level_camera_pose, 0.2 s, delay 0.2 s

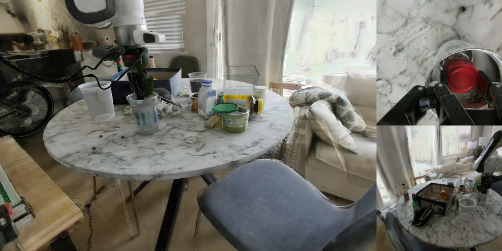R -153 189 563, 1 100 -1, -59 1 80, 43. Camera 289, -2 44 90, 100 5 0
R462547391501600499441501580043

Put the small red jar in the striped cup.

R462547392500600501440500580003
